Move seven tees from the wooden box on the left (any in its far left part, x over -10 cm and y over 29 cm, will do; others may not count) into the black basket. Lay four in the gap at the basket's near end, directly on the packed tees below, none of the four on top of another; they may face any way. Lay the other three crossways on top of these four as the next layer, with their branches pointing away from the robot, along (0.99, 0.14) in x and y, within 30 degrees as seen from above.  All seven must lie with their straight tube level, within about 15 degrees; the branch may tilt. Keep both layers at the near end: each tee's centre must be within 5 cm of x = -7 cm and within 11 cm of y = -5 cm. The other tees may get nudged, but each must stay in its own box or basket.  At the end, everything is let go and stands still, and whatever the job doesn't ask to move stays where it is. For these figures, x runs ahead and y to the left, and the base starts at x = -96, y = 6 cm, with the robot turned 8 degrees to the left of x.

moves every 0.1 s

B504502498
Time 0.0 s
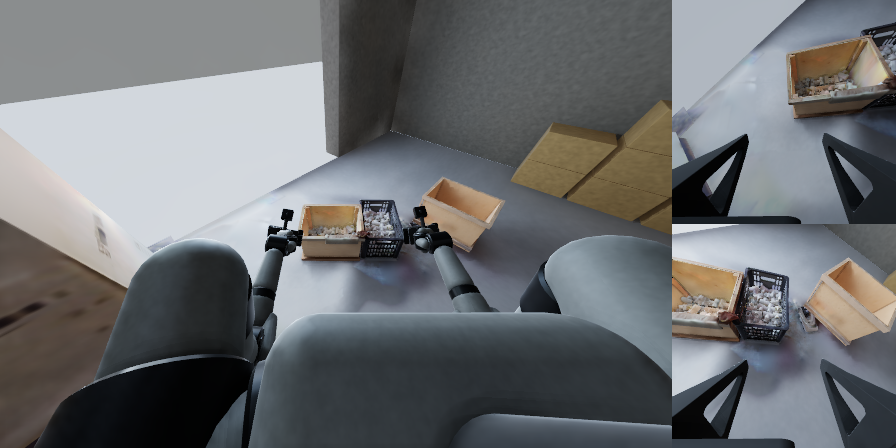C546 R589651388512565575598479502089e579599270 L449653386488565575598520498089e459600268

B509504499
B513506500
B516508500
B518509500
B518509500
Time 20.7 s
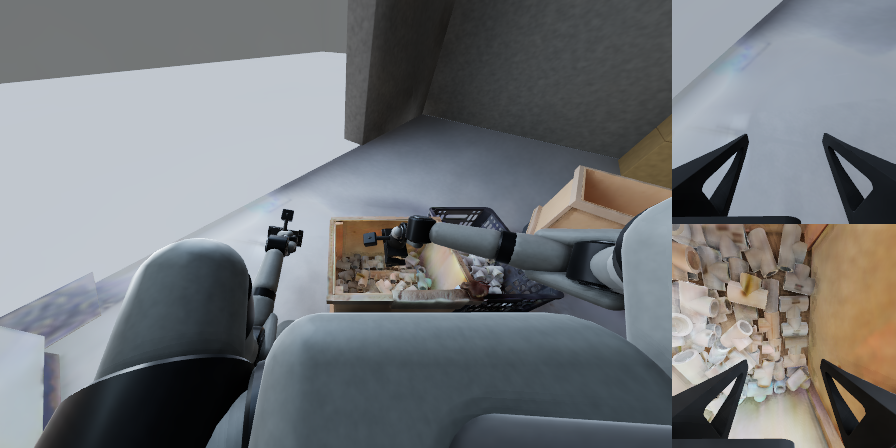C547 R549650349491599514505486599089e603563284 L448658384489565575598520497089e457605266

R499504502e500505500 L500504500e500505500
R499504501e500504500 L499503500e499505500
R500504501e500504500 L500504500e499506500
R500504502e501505500 L500504500e499507500
R499503502e500504500 L500504500e500505500
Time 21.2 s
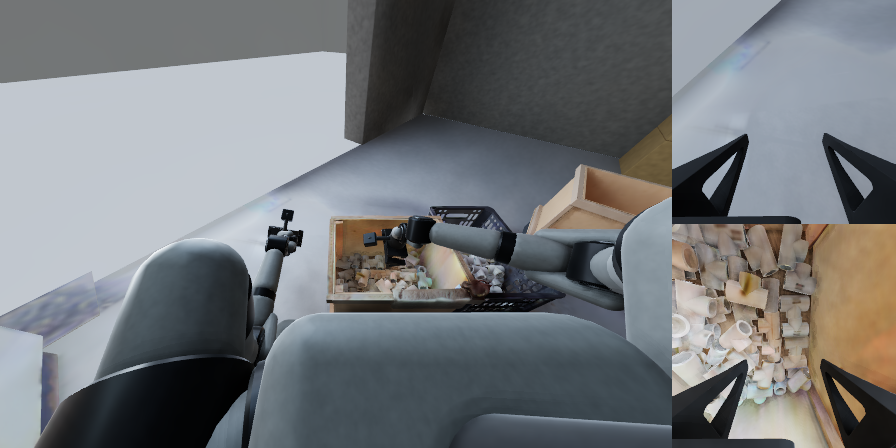C546 R546648351491599514505486599089e600561286 L445656386489565575598520497089e454604268

R499502500e500502500 L501502500e500503500
Re500502500 Le500502500
R499501502e500502500 Le500502500
Re500502500 Le500502500
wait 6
R490506493498504501487
R479510485495509501487
R469514479492511503494
R466513480493509504500
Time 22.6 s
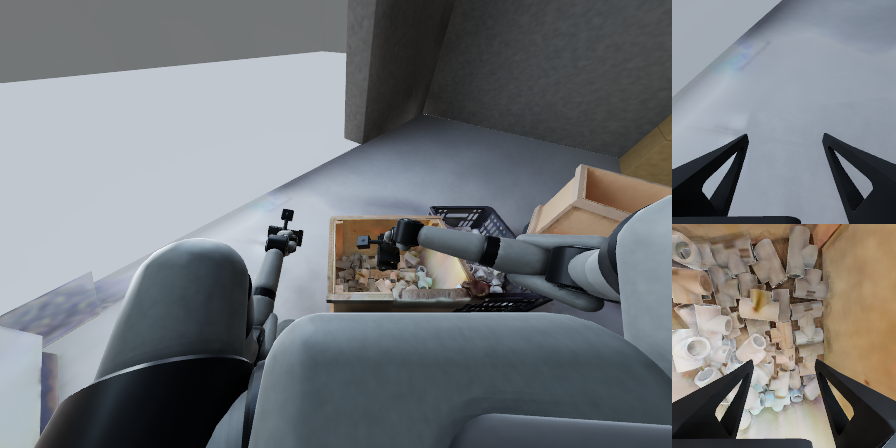C546 R539652346491599507518494598075e596566287 L445656386489565575598520497089e454604268

R473512485494508503500
R485507492497505501500
R490508495498504500500
R490509495498504500500
R488511493498504501500
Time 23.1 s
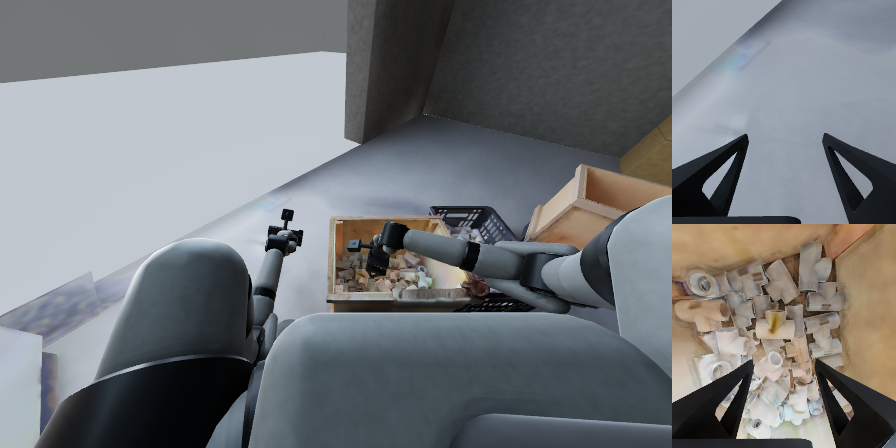C546 R532655342490599503526500597075e591572288 L445656386489565575598520497089e454604268

R488509494499503501500
R494507497
R497506499
R498507501
R497509501
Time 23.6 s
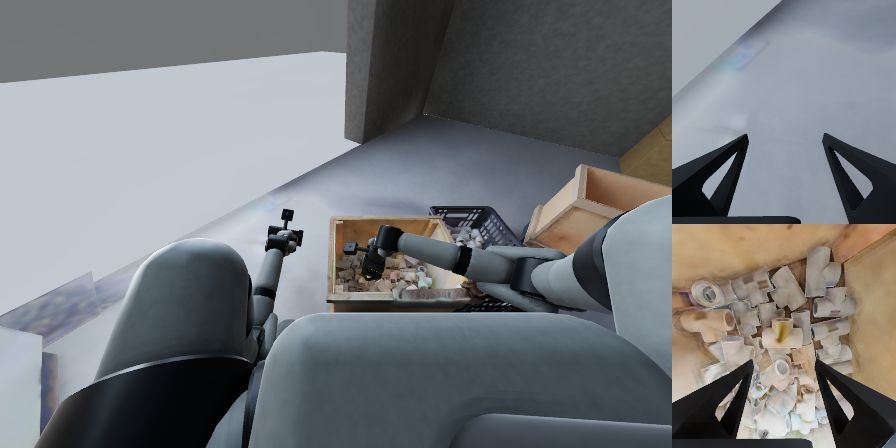C546 R529658340489599501528502596075e588575288 L445656386489565575598520497089e454604268

R495509501
R495508502
R497505502
R498503501
R499502502
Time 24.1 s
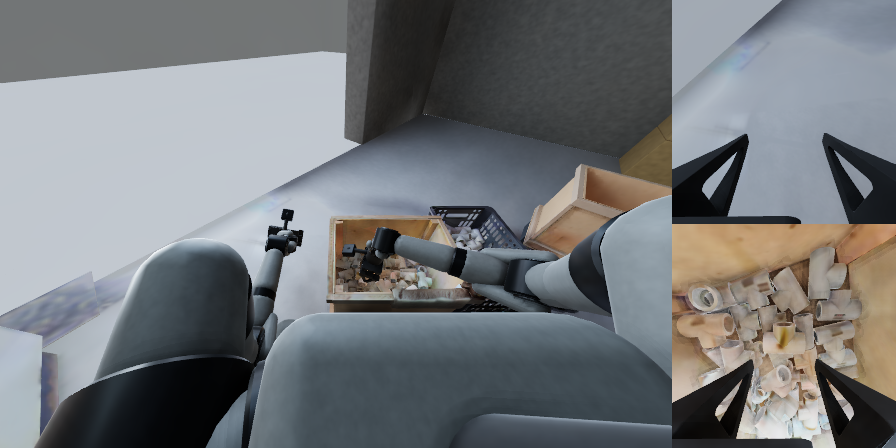C546 R527660340489599501529503596075e587577288 L445656386489565575598520497089e454604268

R499502502
R500502502
R500502502
R500502501
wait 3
R497505500
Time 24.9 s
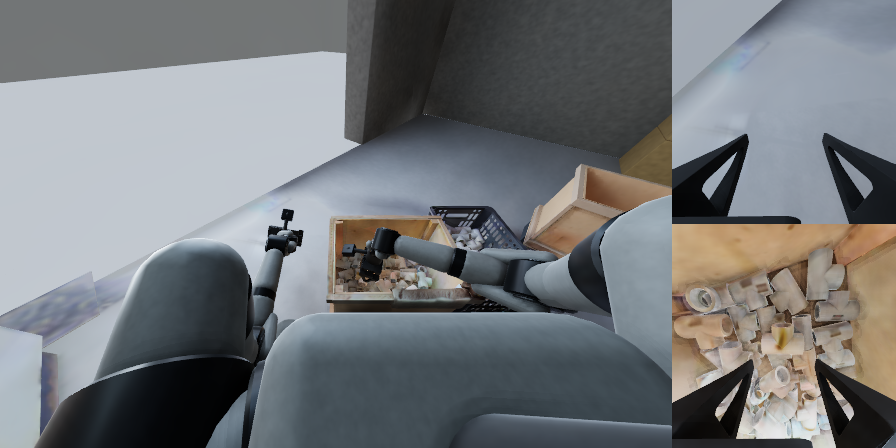C546 R527660341489599502528501596075e586577288 L445656386489565575598520497089e454604268

R495508500
R495513499
R496516499
R498516499
R497514499
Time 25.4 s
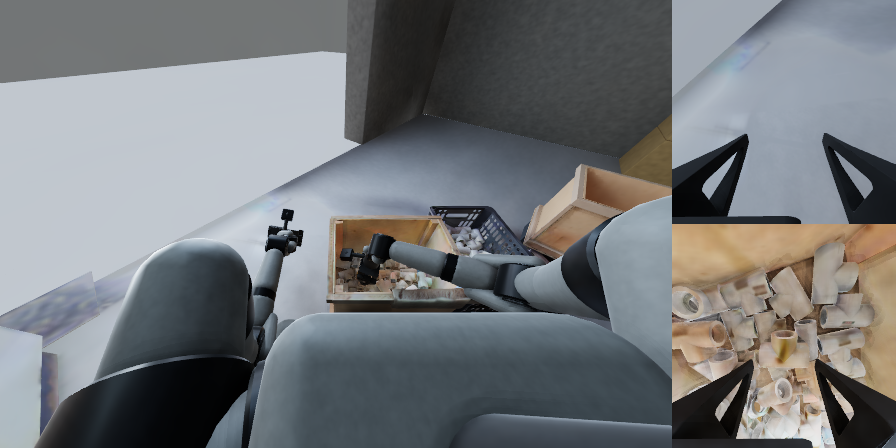C546 R526666340489599501528502596076e584580288 L445656386489565575598520497089e454604268

R497512501
R498511500
R499510500
R499510500
R499506500
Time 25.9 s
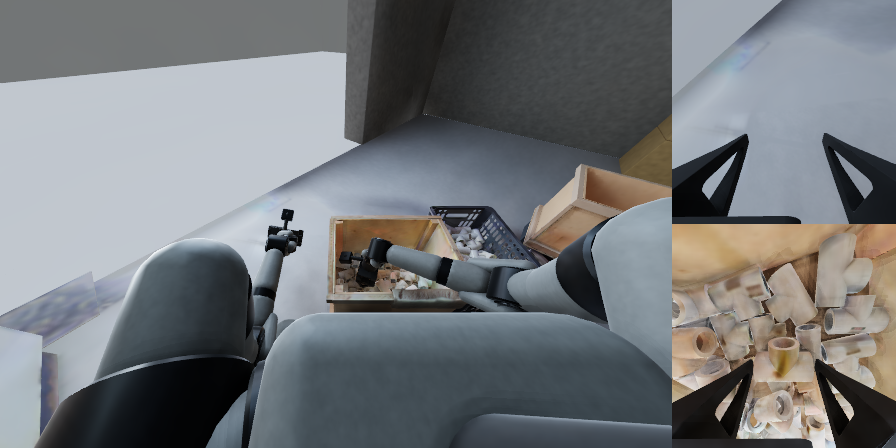C546 R525672340489599502528502596076e581583287 L445656386489565575598520497089e454604268

R498502500
hold
hold
R501501501500500500473
R501501501500500500473
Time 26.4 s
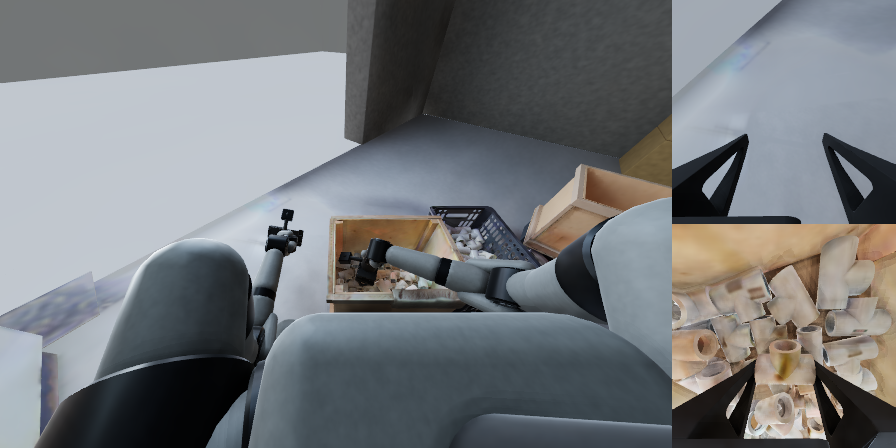C546 R524672340489599502528502596061e581583287 L445656386489565575598520497089e454604268

R501501500499500500485
R501501500499500500490
R500502499499500500490
R500501499499500500490
R502498498
R503495496
R501486497
R501481497
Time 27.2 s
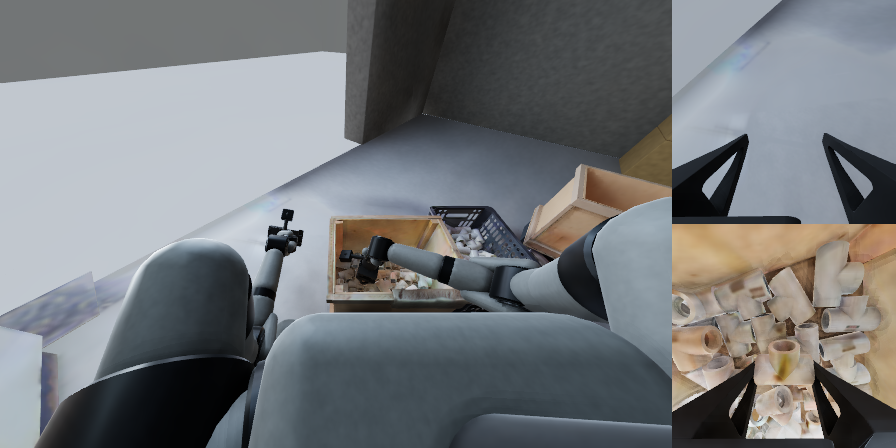C546 R525668341489599502529501596060e583581288 L445656386489565575598520497089e454604268

R500475498
R500472497
R501483497
R501495497
R501503495
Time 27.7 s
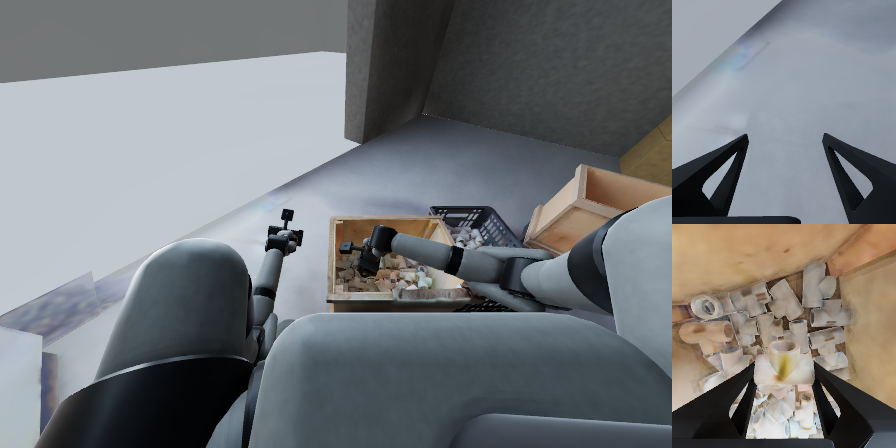C546 R525658342488599503528500596060e585577289 L445656386489565575598520497089e454604268

R501504494
R500503494
R500503494
R501503496
R500502497
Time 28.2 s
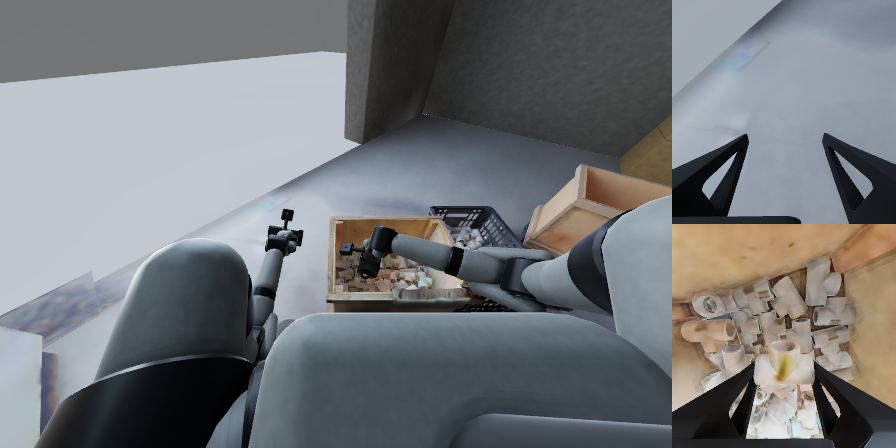C546 R525659341489599502528501596060e586577289 L445656386489565575598520497089e454604268

R500501498
hold
hold
hold
R503492499
R507484498
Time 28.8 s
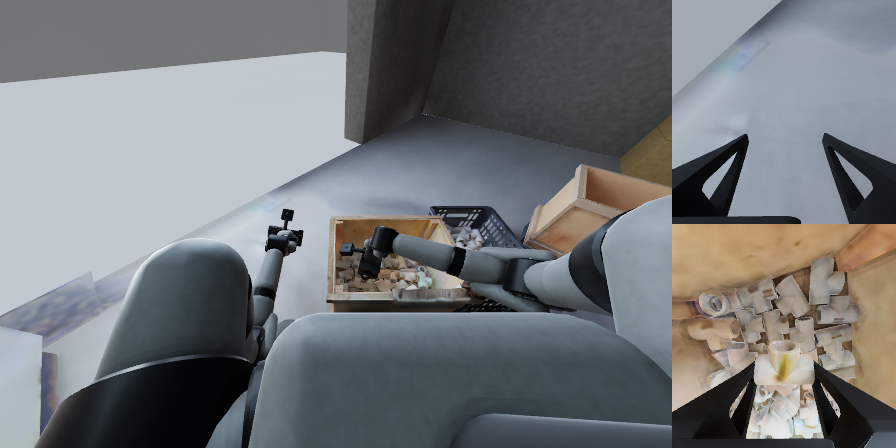C546 R525657339488599501528503596060e588576288 L445656386489565575598520497089e454604268

R515470499
R522460500
R530454501
R534453499
R541454501501500498490
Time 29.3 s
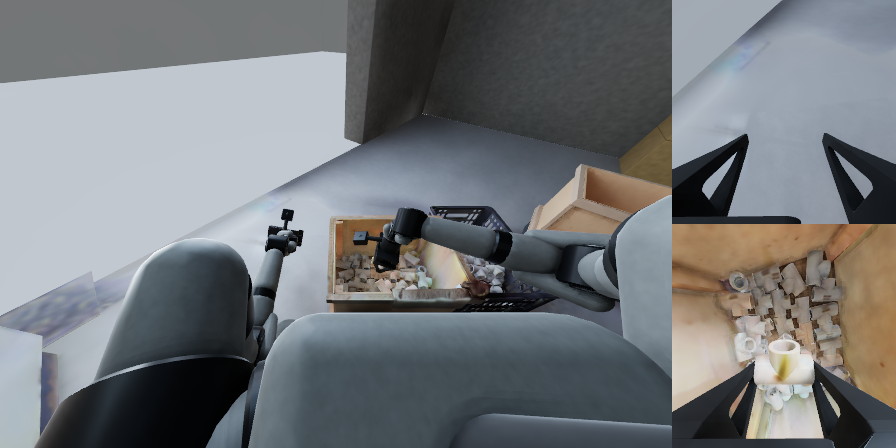C546 R537637336488599499527504596060e600562285 L445656386489565575598520497089e454604268

R543456500
R548462499500500497490
R550465498500499497490
R554470498500499497490e522447472
R556474499500498497490e517448469
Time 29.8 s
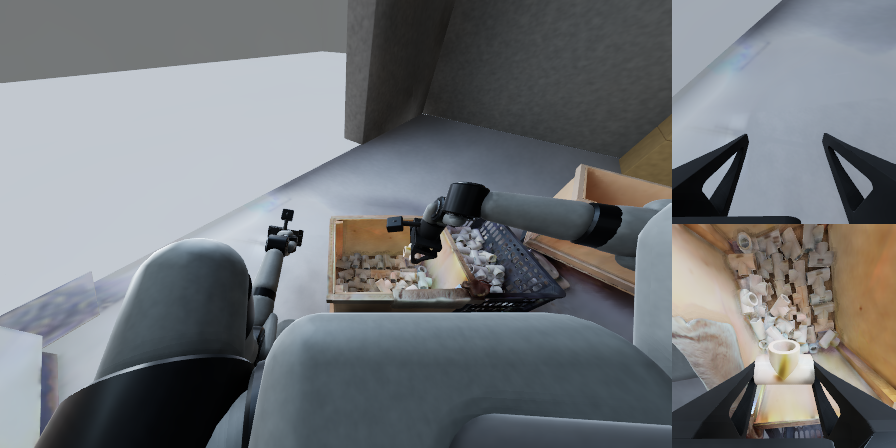C546 R560619333491599497525505597060e613539275 L445656386489565575598520497089e454604268

R560480499500498496490
R562486497499499496490
R563493496498499496490
R564496497499498496490
R564498499499498496490
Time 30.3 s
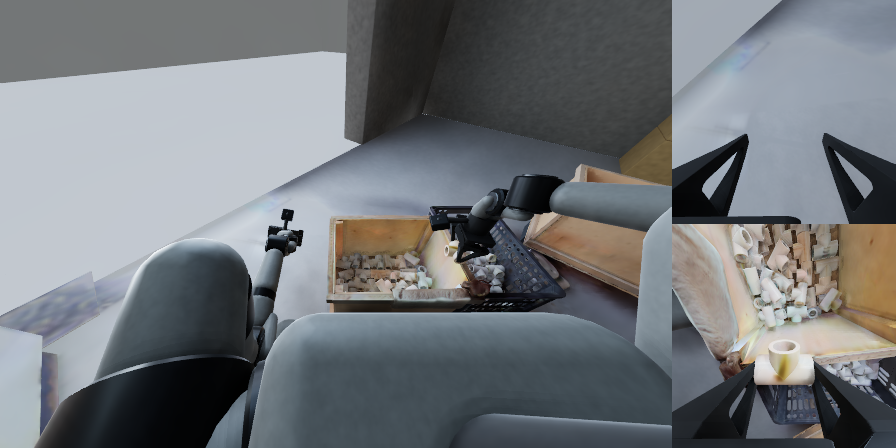C546 R589614330495600493521508598060e617522261 L445656386489565575598520497089e454604268

R563500497498498495490
R562505496497497495490
R560506496497497496490
R560509496497496495490
R559512496497495494490
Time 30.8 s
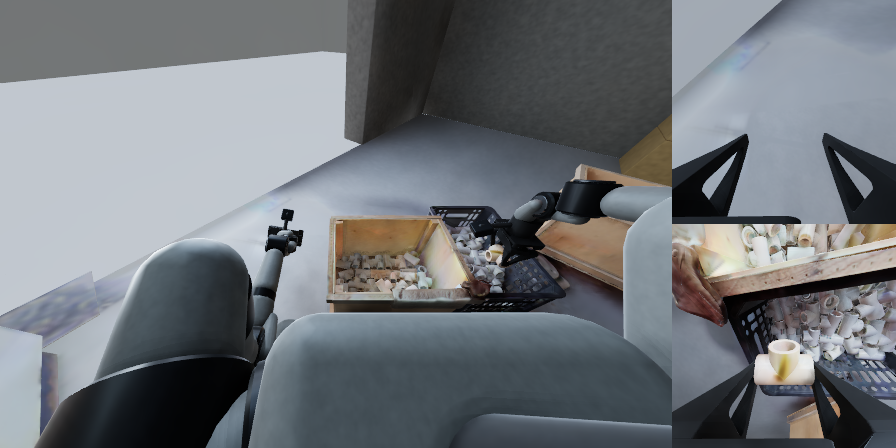C546 R619617327504599487515513598060e617520257 L445656386489565575598520497089e454604268

R556518496495495494490
R554523497494494493490
R544535499493492492490
R534545500492490492490
R525549501492491494490
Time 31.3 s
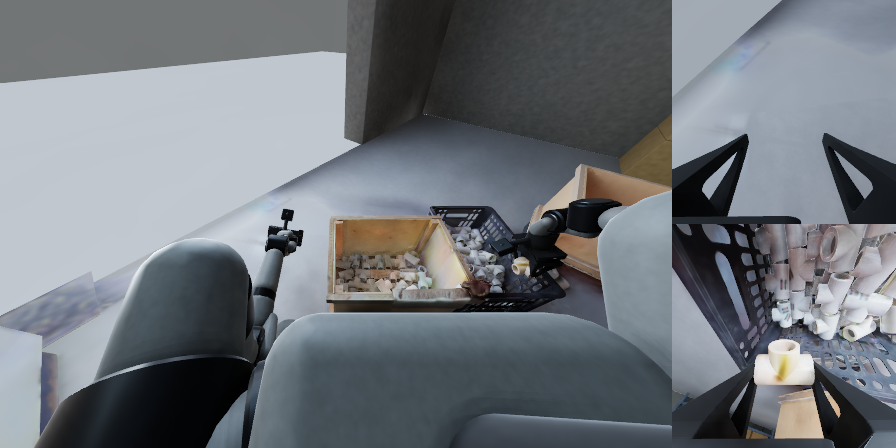C546 R645631325521595476506523597060e618531263 L445656386489565575598520497089e454604268

R521547501493492494490
R511537502496495497490
R500530502
R498516504
R500505505
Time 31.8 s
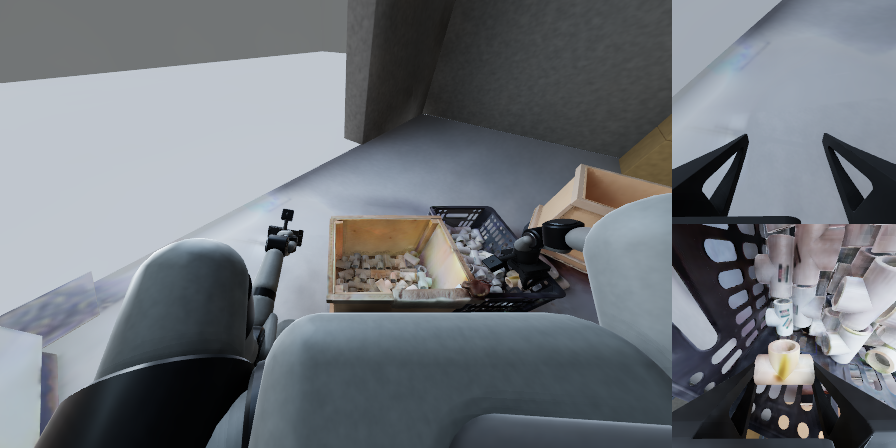C546 R649646324525592471502530595060e617544268 L445656386489565575598520497089e454604268

R501499506
R502499506
R502499505
R502499504
R500500503
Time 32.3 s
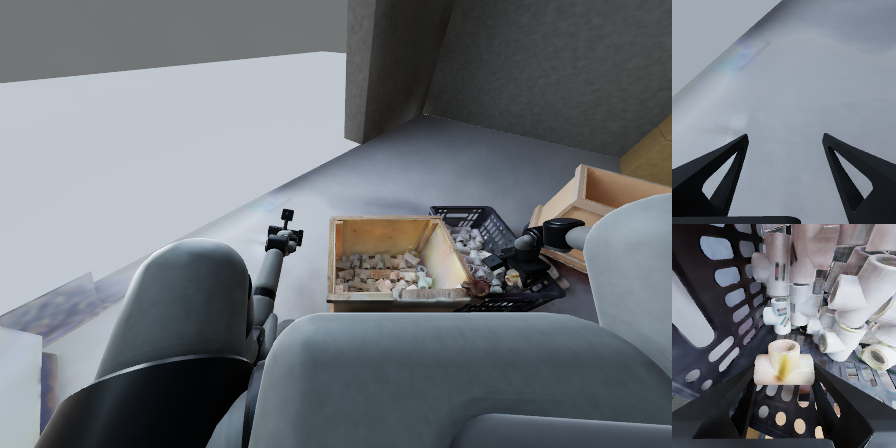C546 R649646325525592472502529596060e617544268 L445656386489565575598520497089e454604268

R500501502
hold
hold
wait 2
R500503498499500502490
R500505496499500504490
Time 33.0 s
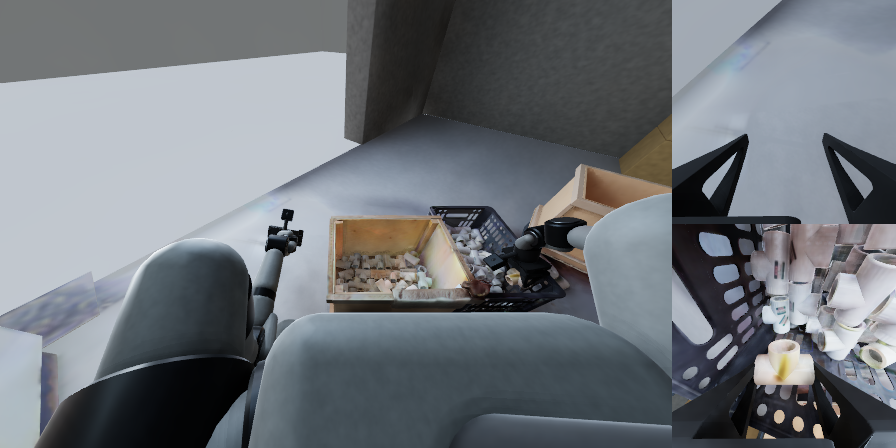C546 R650645325525593472501528596060e617544268 L445656386489565575598520497089e454604268

R500506494499501505490
R498508493498501506490
R498509495499500504490
R497509497
R496515498
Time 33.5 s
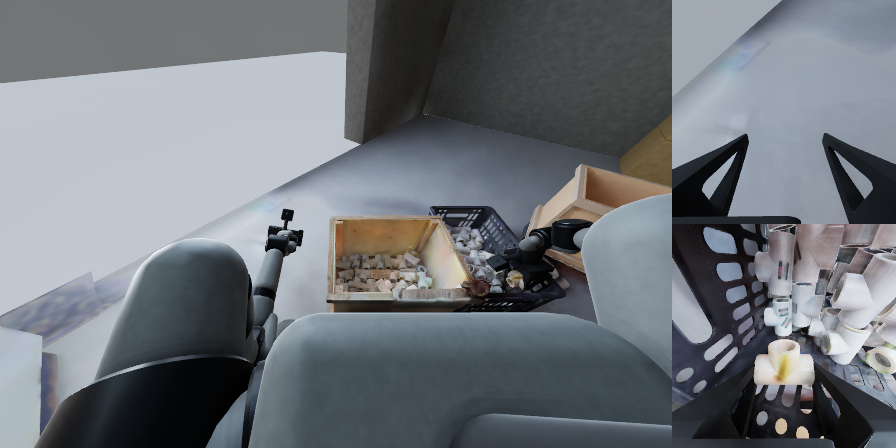C546 R650647324520594472499529596060e617546269 L445656386489565575598520497089e454604268

R497519499
R497521497
R496519497
R497516498
R498514499
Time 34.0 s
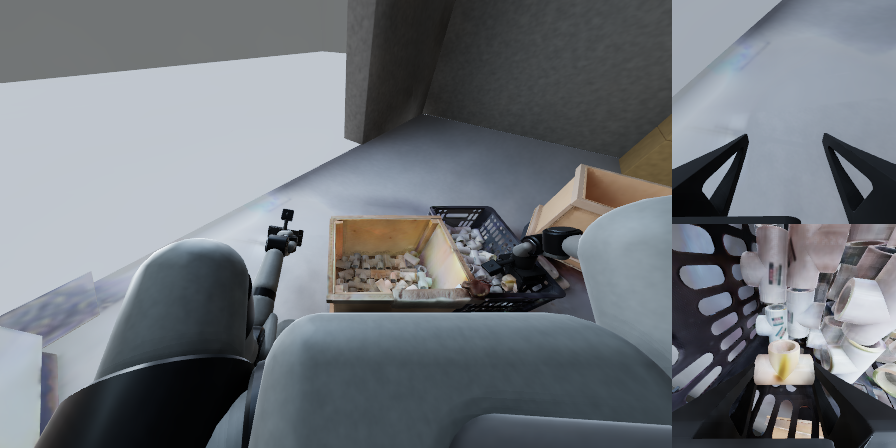C546 R650654324519594472500529596060e615551271 L445656386489565575598520497089e454604268

R498513499
R497512499
R497509498
R497505498
R499503498499500500514
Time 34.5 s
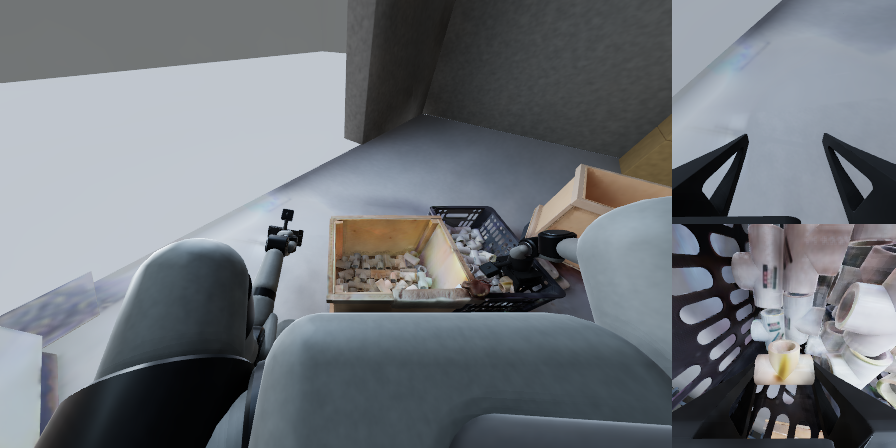C546 R650657324519594472499529596061e614554271 L445656386489565575598520497089e454604268

R499503498499500500510
R499503498499500500506
R498503498
R499503499
R499502499
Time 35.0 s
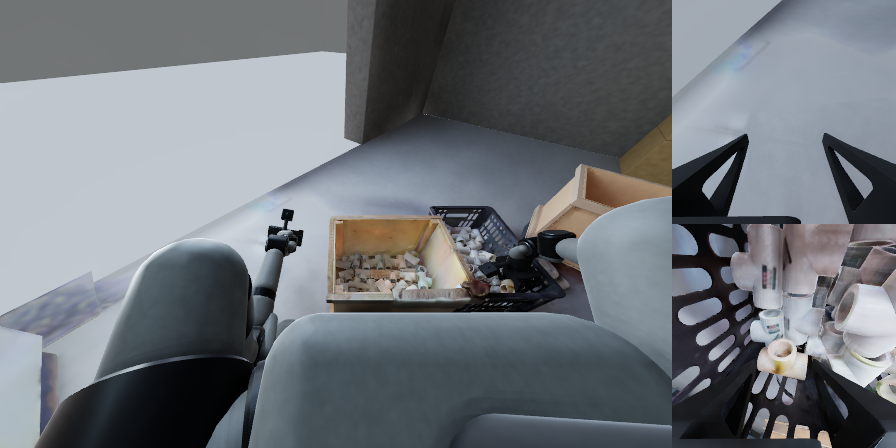C546 R650658324519594472499529596069e614554271 L445656386489565575598520497089e454604268

R499502499
R500501498
R500502498
R500502498
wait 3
R499493502
R499485504
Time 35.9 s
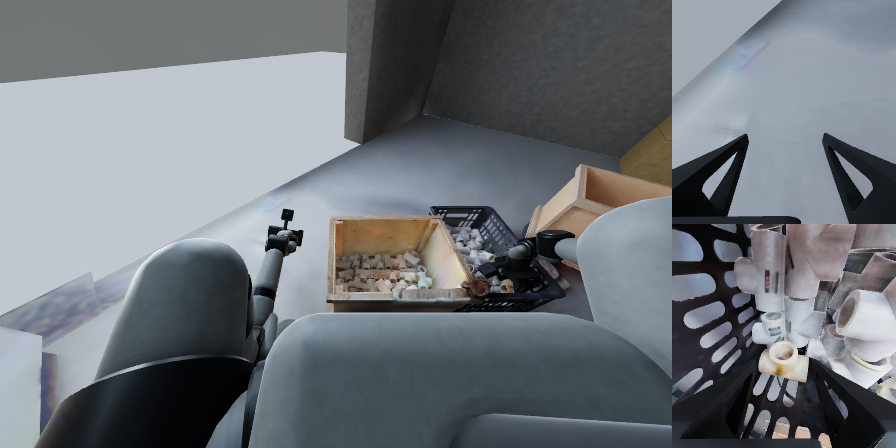C546 R648657324519594470499530595069e615553271 L445656386489565575598520497089e454604268

R496474508501501500476
R496465511503501500476
R487455512507501501489
R481449510511502502500
R478445511513501503500
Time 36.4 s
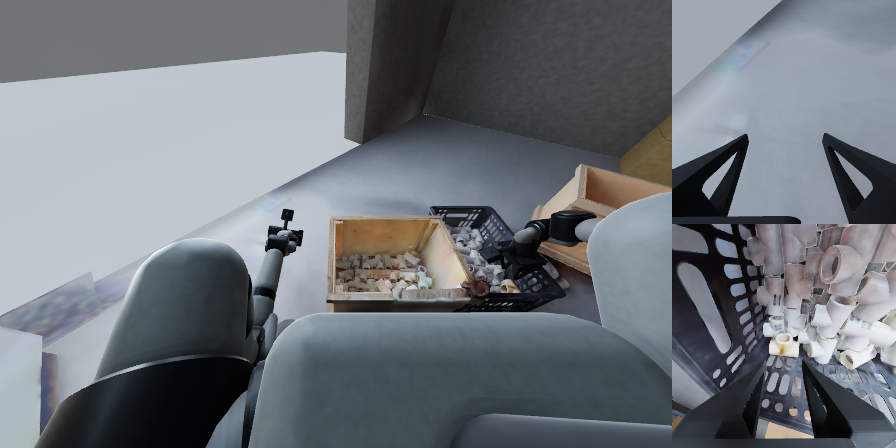C546 R639638328514597479499521598044e618537265 L445656386489565575598520497089e454604268

R480444512514502502500
R471453514513502502500
R461461515512502503500
R452471516511501503500
R448478516510501503500
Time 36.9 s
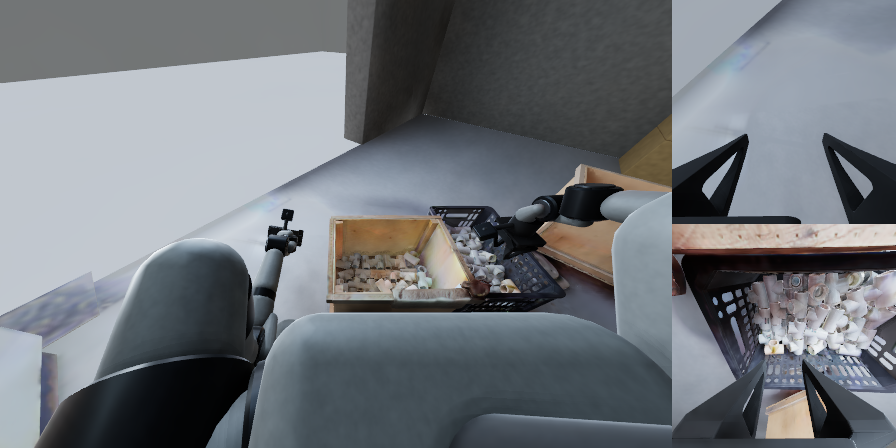C546 R620618334509600497502502600044e618521258 L445656386489565575598520497089e454604268

R446485518510501503500
R445489519509501502500
R441494519508500502500
R438497519507499503500
R439500519507499503500
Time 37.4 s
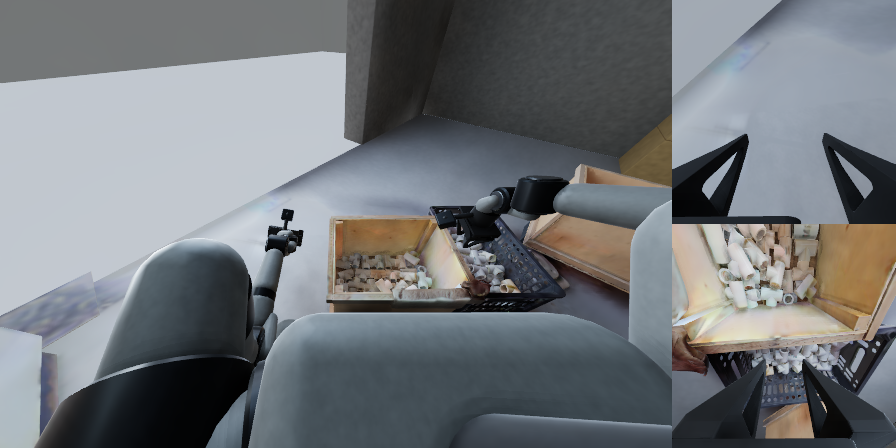C546 R595613341506600508505492600044e617524261 L445656386489565575598520497089e454604268

R440502519507499502500
R439508519507499502500
R439512519506499502500
R441520519506499502500
R443526518505499503500
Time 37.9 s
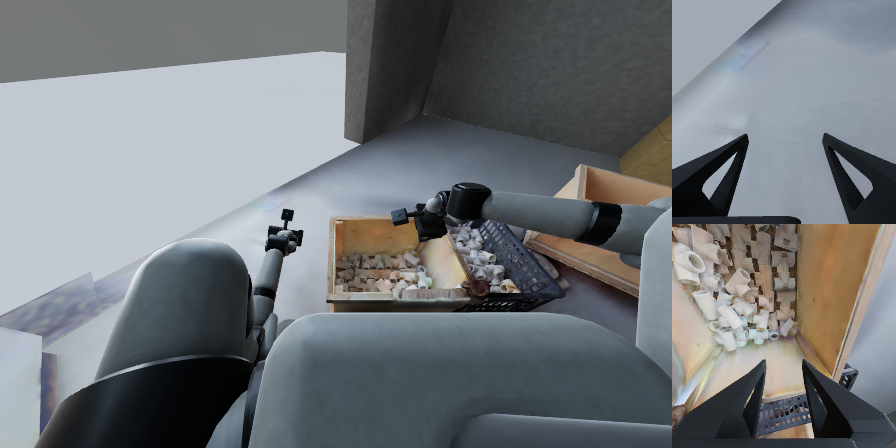C546 R564619351503598518505482598044e611541277 L445656386489565575598520497089e454604268

R452537516504500502500
R457543515503500501500
R466551511
R472555510
R478558509
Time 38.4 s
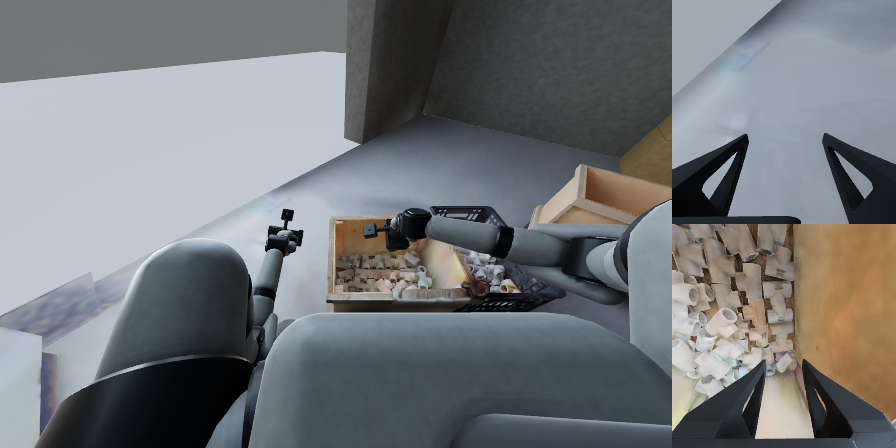C546 R548643357503598520506479598044e598562288 L445656386489565575598520497089e454604268

R478558507
R477553508
R478548510
R482535510
R485526508
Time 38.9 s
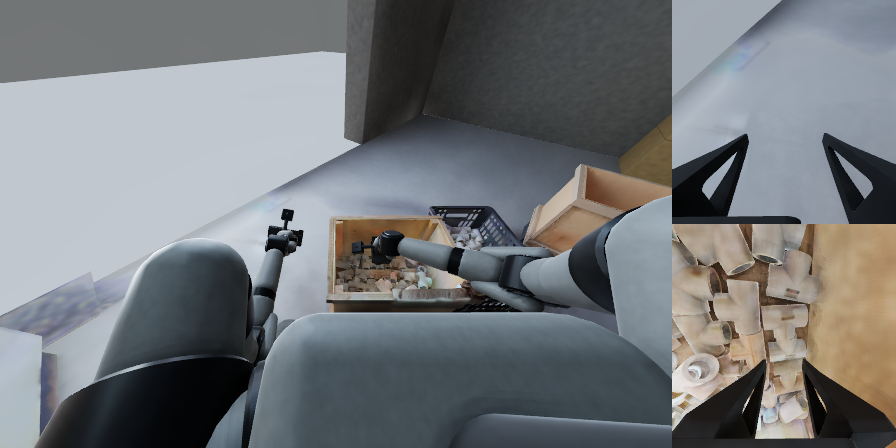C546 R540668359503598519505481598044e585577290 L445656386489565575598520497089e454604268

R491512507
R496502506
R499499505
R500499505
R499498505
R499498505
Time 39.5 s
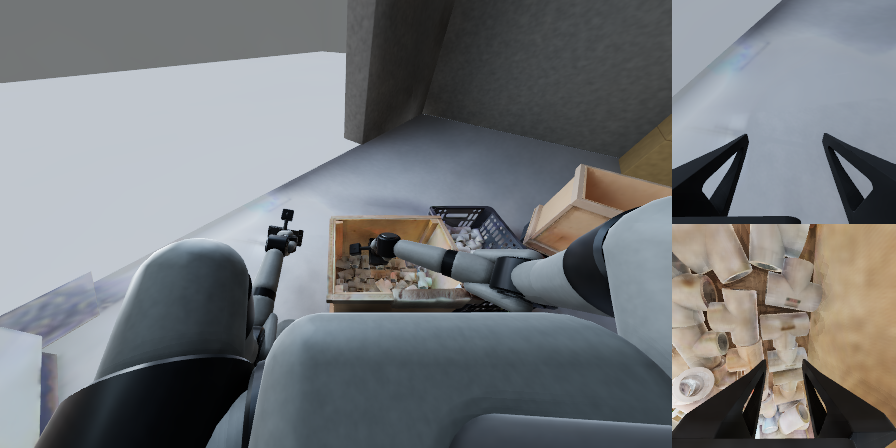C546 R539670360503598520505480598044e582578290 L445656386489565575598520497089e454604268

R500499503
R500500502
hold
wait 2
R497504501
R495508501
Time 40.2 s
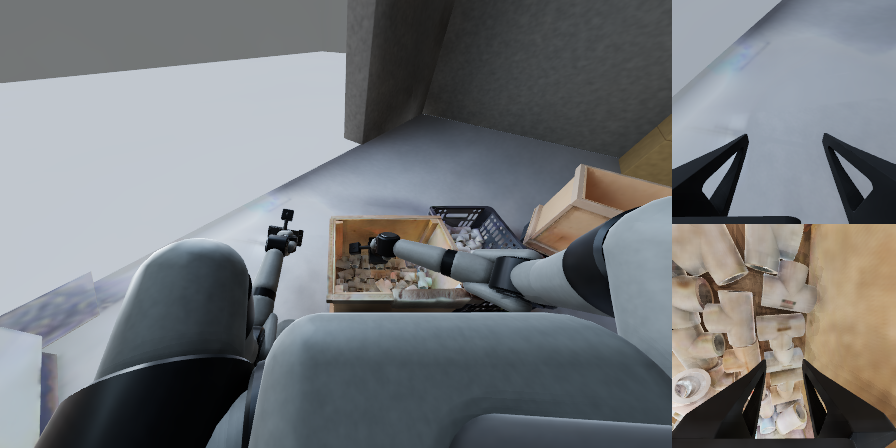C546 R538669361502598521505478598044e582579290 L445656386489565575598520497089e454604268

R496513502
R498518500
R500518500
R499516500
R499513501
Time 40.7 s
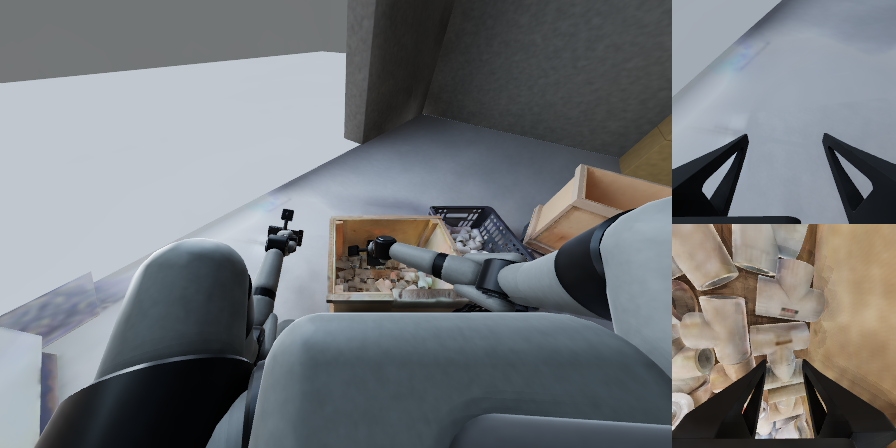C546 R537676363502598521505479598044e577582291 L445656386489565575598520497089e454604268

R499512501
R500511500
R499511499
R499508499
R499505499
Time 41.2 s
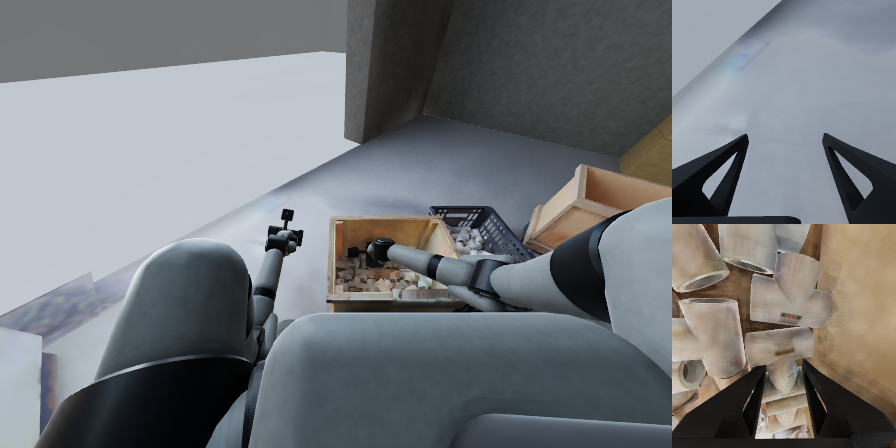C546 R537679363502598521505479598044e574583291 L445656386489565575598520497089e454604268

R497503499
R494503499
R492503498
R490503498
R493503497
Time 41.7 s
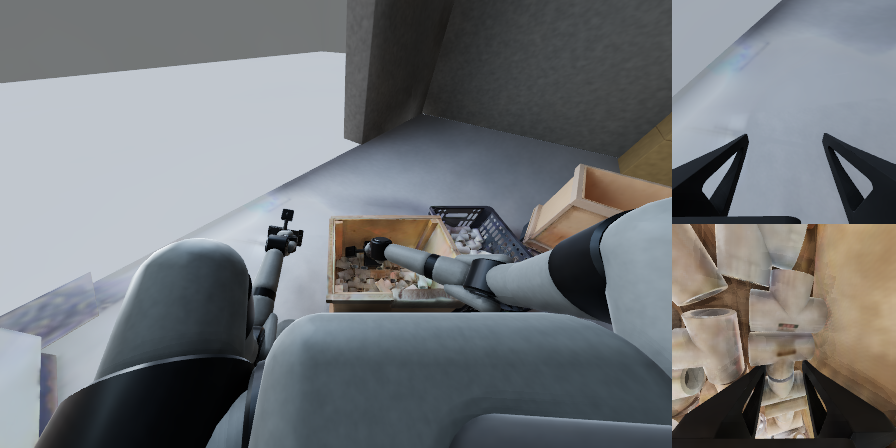C546 R535679364502598522505478597044e573583292 L445656386489565575598520497089e454604268

R497504497
R499504497499500500476
R499504496499500500476
R499503496500500500488
R500503497500501500489
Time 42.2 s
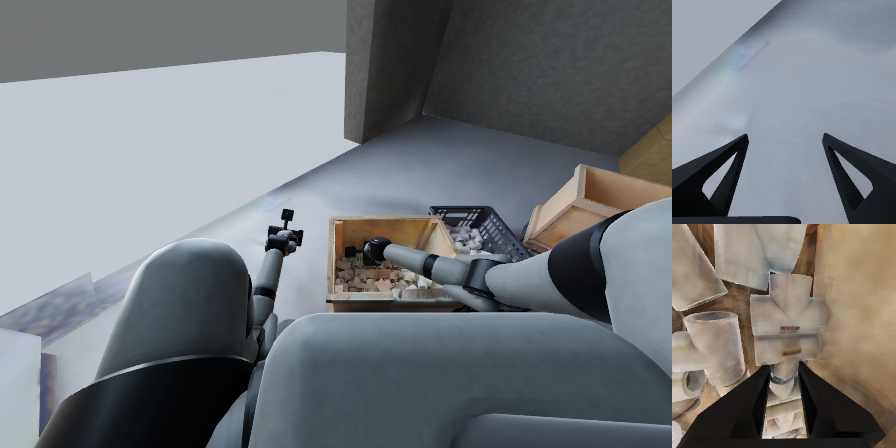C546 R534679364502597522505478597033e573583292 L445656386489565575598520497089e454604268

R500503497499500500489
R502500496
R503496495
R502487496
R503480497
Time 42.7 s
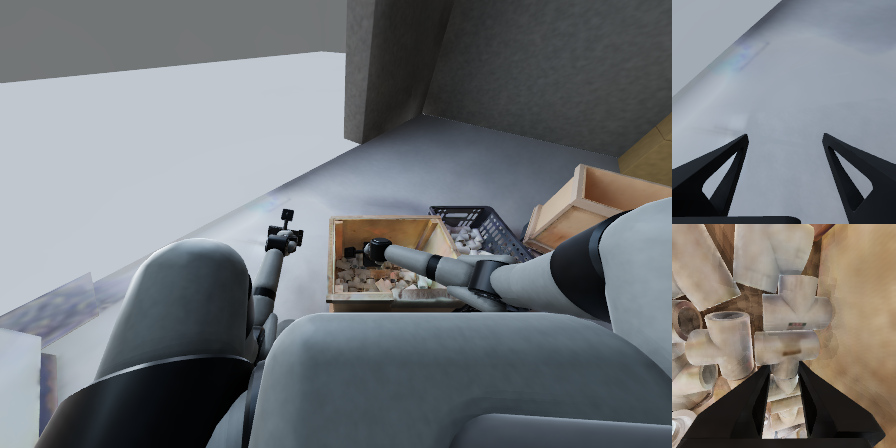C546 R534676362501598522505478598033e575583291 L445656386489565575598520497089e454604268

R502473499
R503471497
R504483497
R505496499
R504502498
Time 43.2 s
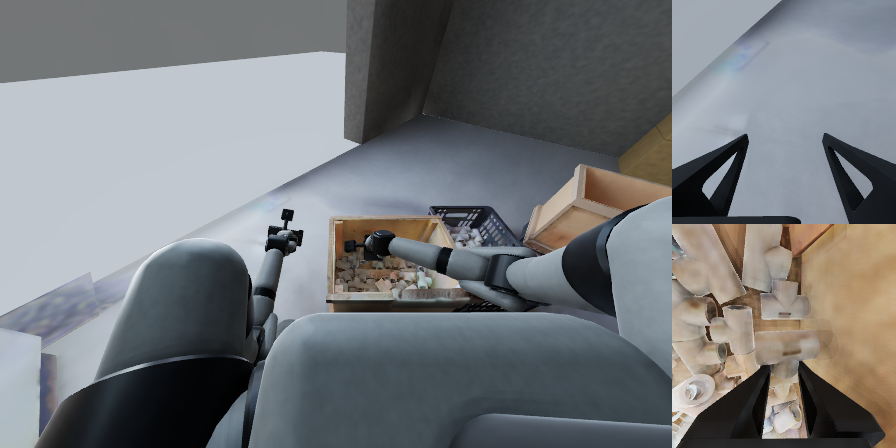C546 R533667362501597523504477597033e580578292 L445656386489565575598520497089e454604268

R503502497
R502502497
R503502498
R501502498
hold
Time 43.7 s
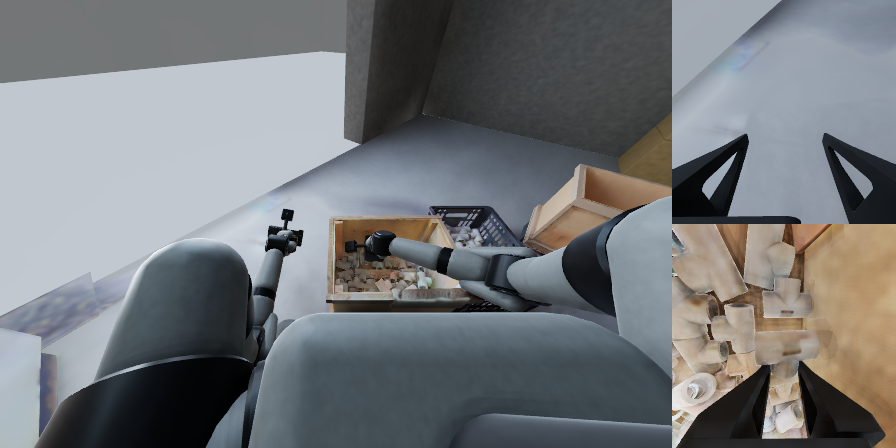C546 R534667361502598522505478597033e581578291 L445656386489565575598520497089e454604268

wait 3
R503492499
R505483498
R511468498
R515458498500499500490
R521451496
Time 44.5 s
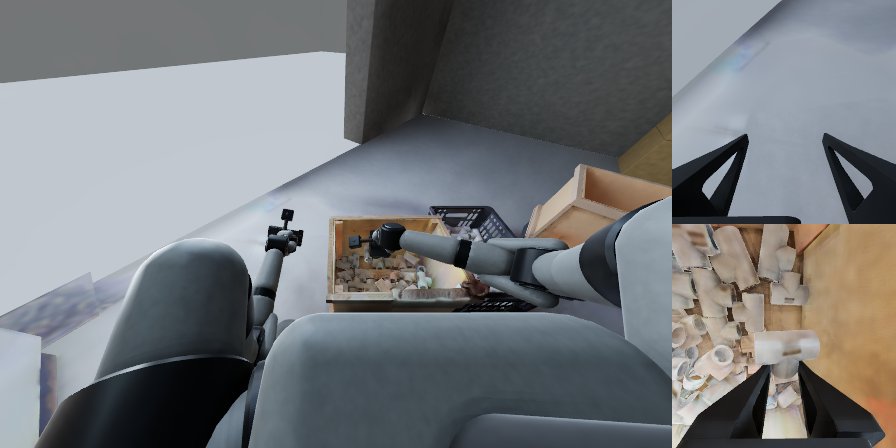C546 R538654358501598520504480598033e590570290 L445656386489565575598520497089e454604268

R526449496499500500490
R529450494499499500490
R533451493499499499490
R537454492
R539456491499499499490
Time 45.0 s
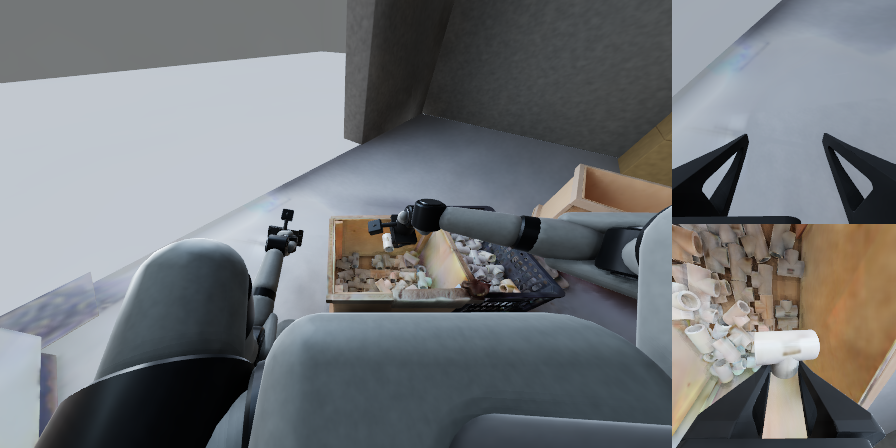C546 R552630352500599516502484599033e605550284 L445656386489565575598520497089e454604268

R543461490499498500490
R547463491499499500490
R552471489499499499490
R553477487499499499490
R555484486498499500490
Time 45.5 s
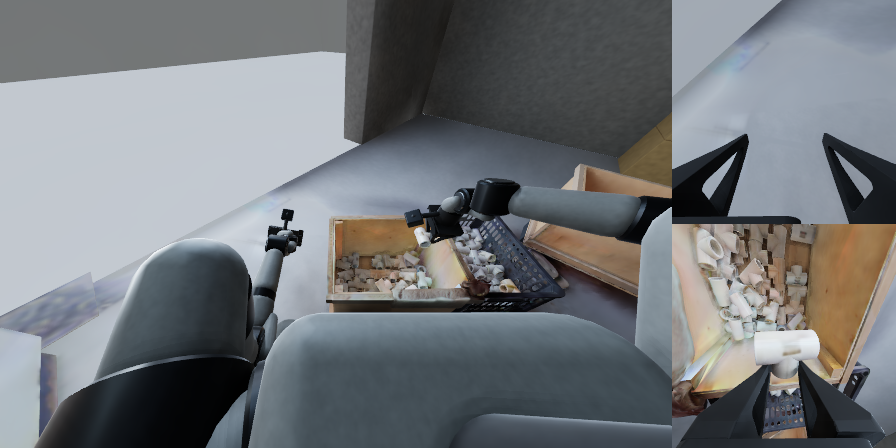C546 R575615345498599511499489599033e615531269 L445656386489565575598520497089e454604268

R557489487499499500490
R559495488500499499490
R560500488500499499490
R558504486499499500490
R556505486499499500490
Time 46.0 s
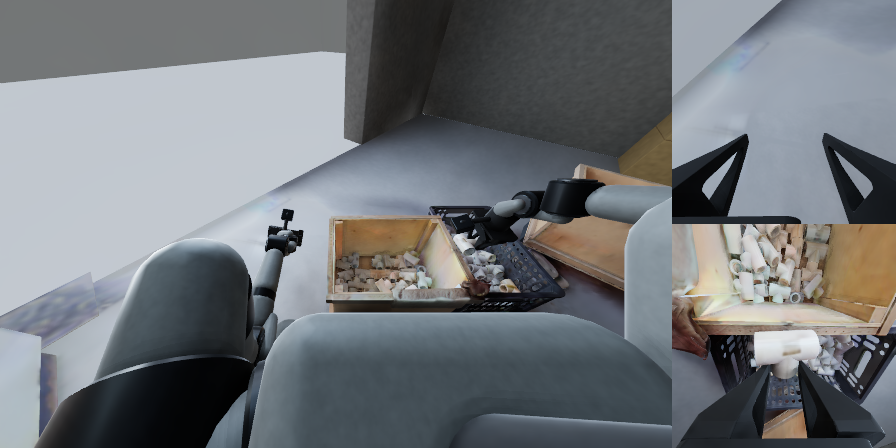C546 R604614336498600506496494600033e617519256 L445656386489565575598520497089e454604268

R555509487
R554512487500499500490
R550521486
R547526486499499500490
R536538487
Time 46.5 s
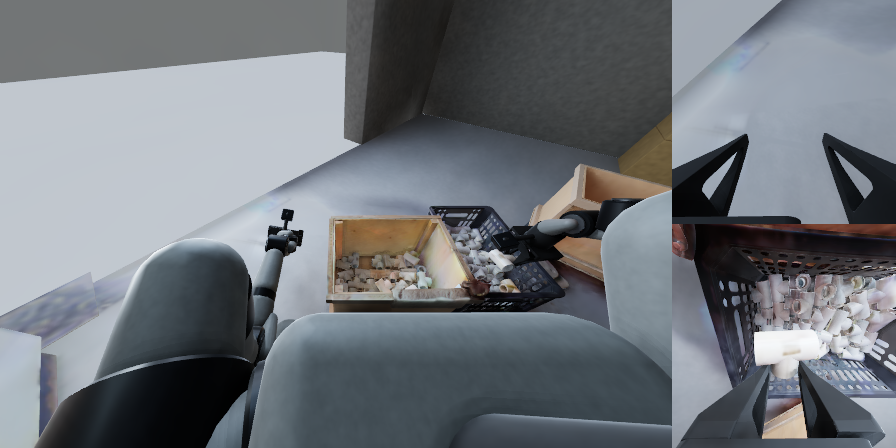C546 R631623327498600503496497600033e618520255 L445656386489565575598520497089e454604268

R528546490
R514551492
R509549493
R506537499
R500529503
